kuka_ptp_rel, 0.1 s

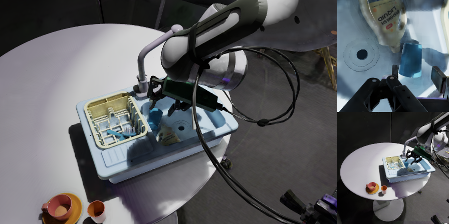R joints -11 29 8 -114 37 157 16, 672 -17 96, 32 28 -90, 72 54 43, 50. Camera 262 414 772, 43 -49 -76, -75 -66 0

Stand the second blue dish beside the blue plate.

PTP_REL {A1 -0.05, A2 0.01, A3 0.05, A4 -0.01, A5 -0.03, A6 0.02, A7 0.02}
GRIP(50.0)
